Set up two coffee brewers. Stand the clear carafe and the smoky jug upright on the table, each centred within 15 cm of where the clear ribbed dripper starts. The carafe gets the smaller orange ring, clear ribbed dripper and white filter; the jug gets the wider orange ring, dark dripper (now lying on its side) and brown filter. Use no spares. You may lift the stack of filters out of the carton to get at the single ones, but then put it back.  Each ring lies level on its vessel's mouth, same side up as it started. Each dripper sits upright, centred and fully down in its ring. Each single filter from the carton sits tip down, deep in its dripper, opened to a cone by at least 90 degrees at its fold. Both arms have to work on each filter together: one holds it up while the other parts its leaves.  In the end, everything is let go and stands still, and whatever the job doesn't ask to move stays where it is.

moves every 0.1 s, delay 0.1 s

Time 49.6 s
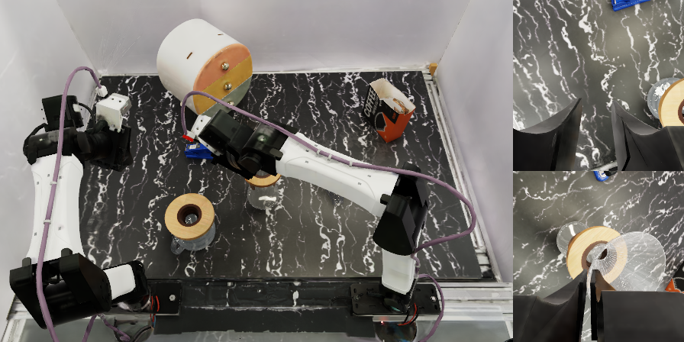C559 R485685369474579556549461578005 L414685374524575561593500463029

R508522497498500497496
R509524497497501496497
R508524496496501495497
R509524496495501494497
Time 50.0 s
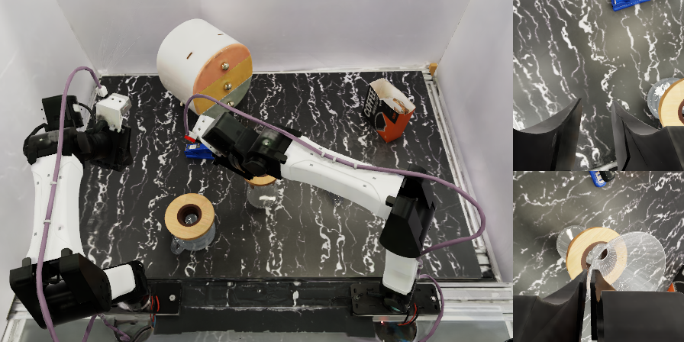C559 R484686370471576558550460577004 L414685374524575561593500463029

R510524494494500494497
R510524494494500494497
R510524493494500494497
R510524493494500494497
R510524493494500494522
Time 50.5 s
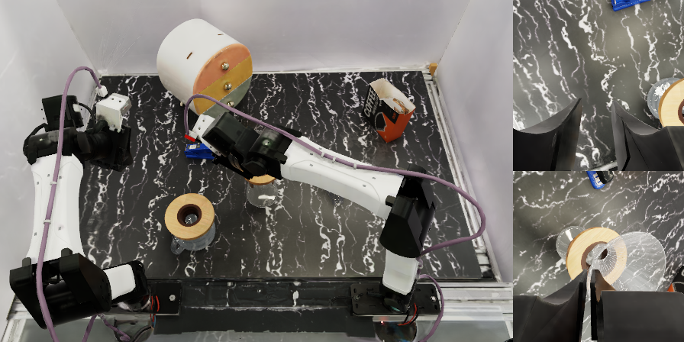C559 R484686370471575559550459576004 L414685374524575561593500463029

R510523493494500493522
R509522493494500494519
R504511495496500496500
R500501497
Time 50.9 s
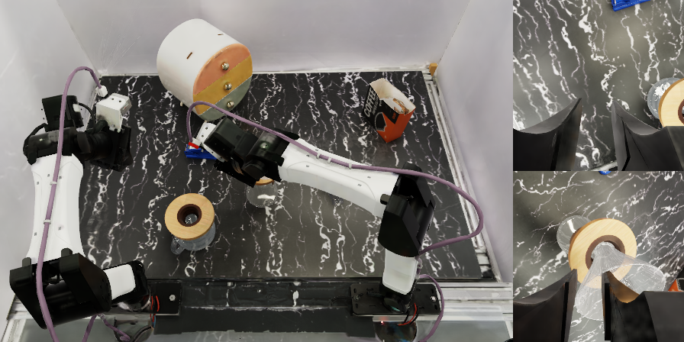C559 R487692369476580555548460579025 L414685374524575561593500463029

R499495500
R498494501
R499492499
R501491497500502500500
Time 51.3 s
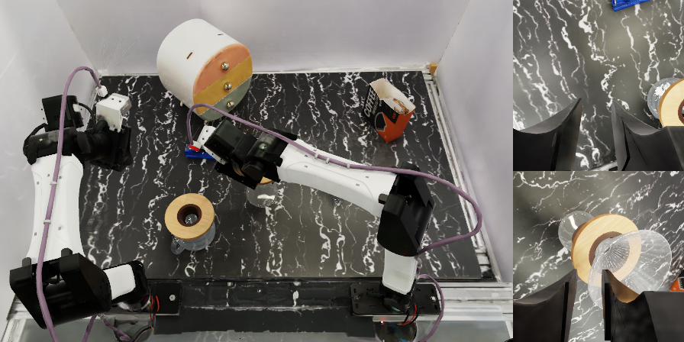C559 R487693368477581554547461579025 L414685374524575561593500463029

R501485494
R500478492
R498470488501503501500
R500465485501504502500
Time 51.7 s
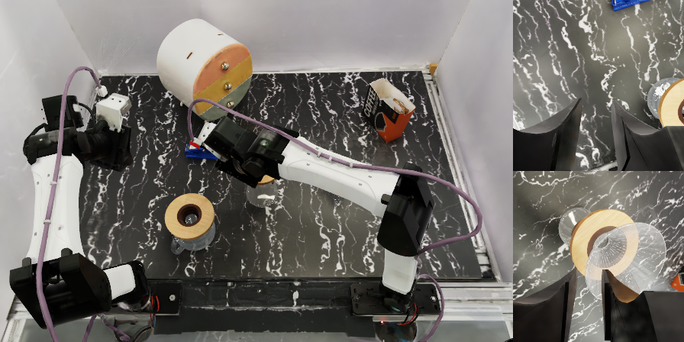C559 R488690368477582553549462579025 L414685374524575561593500463029

R507462479501507504505
R516463476502509506505
R535473475501514508511
R550474475501517511508
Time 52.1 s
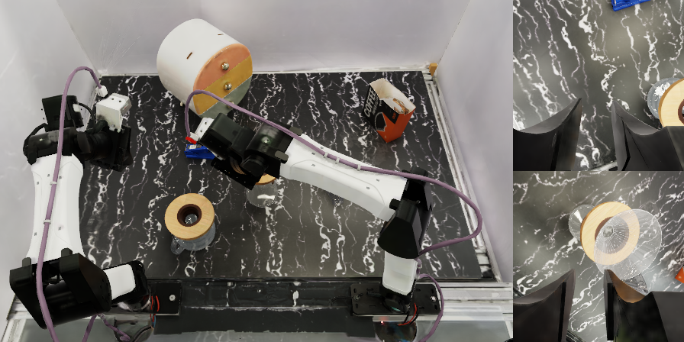C559 R488682362476582552553466577031 L414685374524575561593500463029

R565489482500521513512
R569504490498524513507
R568525504496528513509
R559537514495529514505
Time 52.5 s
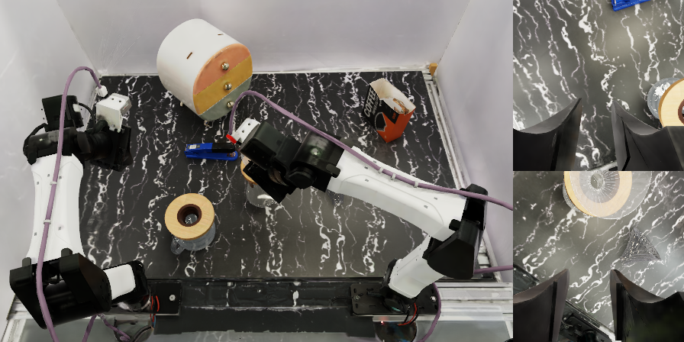C559 R508680354479581554570474567043 L414685374524575561593500463029

R549546519494528515500
R542549522495527517500
R537552523496527517500
R535555524497526516500
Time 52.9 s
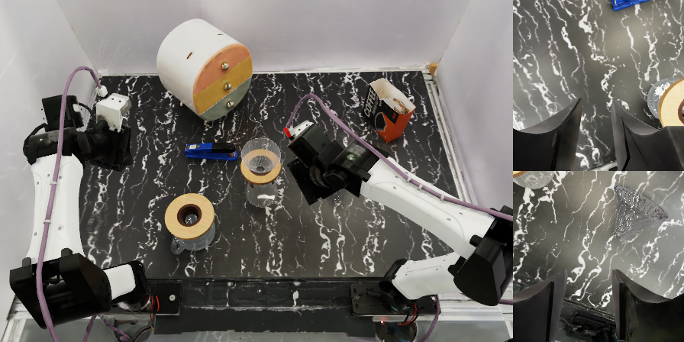C559 R530697358490585551589485542047 L414685374524575561593500463029

R531554520498523514500
R528553517498520511500
R518539512500514509500
R510527510501509507500
